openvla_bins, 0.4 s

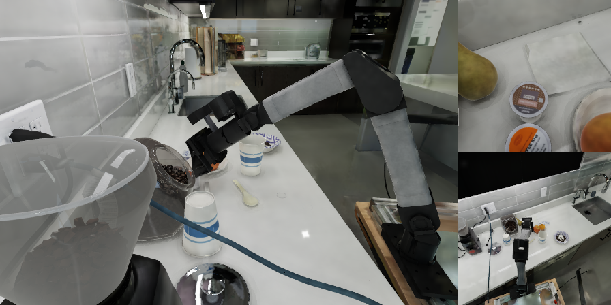R -82 51 761, -75 44 50, 34 -39 86, 65. Camera 420, 0 -91 -42

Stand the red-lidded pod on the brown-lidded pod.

124 146 137 126 130 123 225
